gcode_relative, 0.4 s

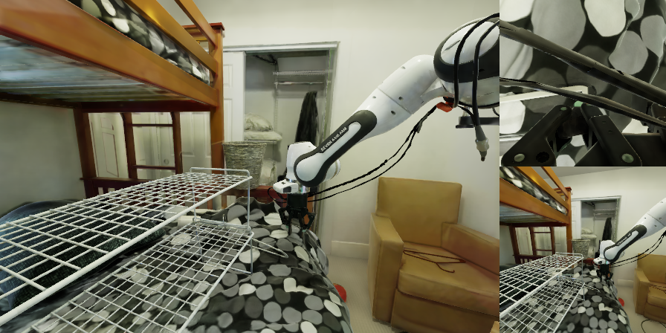R 581 12 124, -2 1 -100, -87 -49 2, 41. Camera 71 528 514, 84 -51 -18, -51 -86 1

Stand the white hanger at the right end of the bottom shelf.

G91 G1 X0.5 Y-0.8 Z0.1 A0.0 B0.0 C0.0 S39.8
